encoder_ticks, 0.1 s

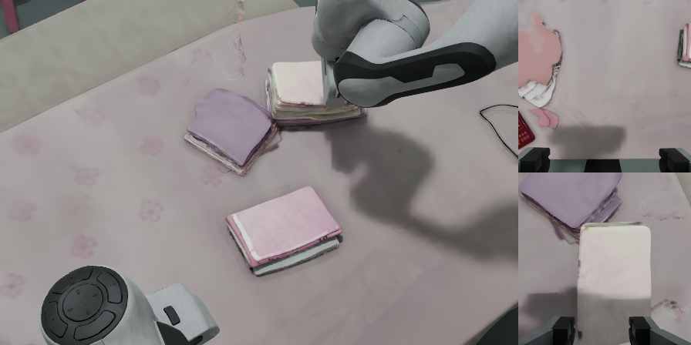R joints 3 26 7 -107 -20 142 11, 669 -239 193, 21 -13 -97, 81 -52 25, 39. L joints -1 -39 0 -159 -1 121 45, 329 322 308, 2 0 -100, -1 -100 0, 78. Camera 128 291 1019, 43 -30 -85, -56 -83 0
2078,2348,2126,834,1820,3669,2175,39,2039,1600,2042,238,2041,3422,2557,78

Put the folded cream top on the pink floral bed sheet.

2079,2363,2127,852,1819,3657,2173,39,2039,1600,2042,238,2041,3422,2557,78
